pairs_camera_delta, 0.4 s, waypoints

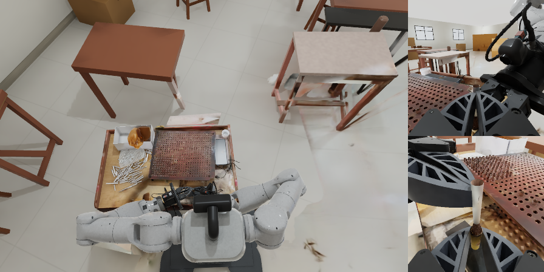R -58 312 1328, -77 -16 62, 49 -78 40, 11. L -69 287 1271, 90 -37 24, 44 80 -42, 6. Camera 1379, -2 -46 -89

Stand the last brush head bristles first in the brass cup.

R: position x=+0 y=+0 z=+0 rotation rx=+0.0 ry=+0.0 rz=+0.0 grip=-11 | L: position x=+1 y=+2 z=+4 rotation rx=-0.1 ry=+0.1 rz=-0.1 grip=-6
